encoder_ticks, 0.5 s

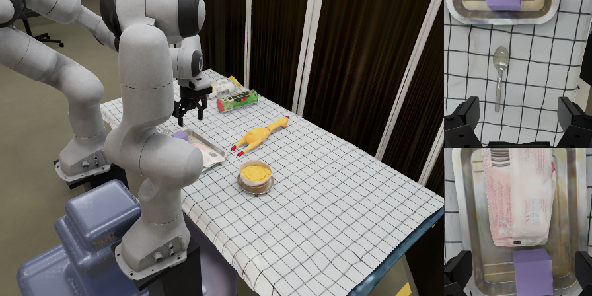R joints 26 5 18 -137 -2 135 90, 332 75 137, -9 -9 -99, -100 0 9, 85. L joints 4 -43 -4 -174 -3 131 44, 278 254 190, 0 0 -100, -100 -8 0, 68. Camera -280 -839 862, 51 60 -62, 77 -64 0
2345,2110,2257,487,2024,3582,3077,85,2089,1559,2006,69,2014,3540,2544,68

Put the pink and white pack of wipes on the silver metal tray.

2337,2097,2264,480,2032,3578,3069,85,2089,1559,2006,69,2014,3540,2544,68
